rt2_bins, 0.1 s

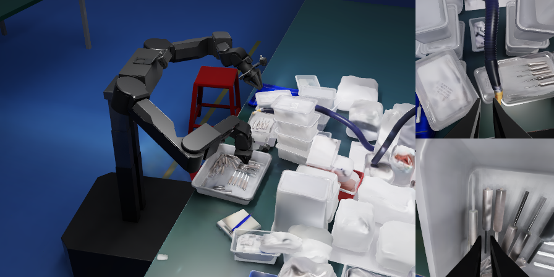R 582 -129 24, 10 19 -98, -7 -98 -20, 11. L 598 164 226, 64 -19 -75, -28 -96 0, 15. Base. Camera 732 -1752 1248, -16 81 -56, 98 19 0

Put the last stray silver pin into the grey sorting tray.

0 128 128 129 129 128 128 231 128 128 128 128 128 128 217 128 128 128
